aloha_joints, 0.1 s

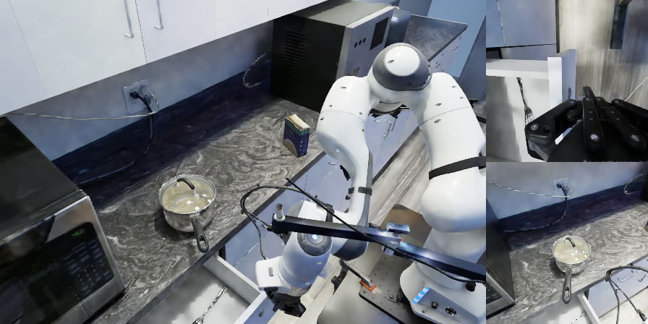R joints -34 54 71 -148 -97 125 23, 286 306 -53, 19 -2 -98, -98 1 -19, 0. Camera 57 716 798, 51 -60 -62, -76 -65 0
[-0.590, 0.947, 1.232, -2.576, -1.692, 2.186, 0.396, 0.00]

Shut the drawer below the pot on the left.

[-0.578, 0.947, 1.224, -2.568, -1.718, 2.203, 0.416, 0.00]
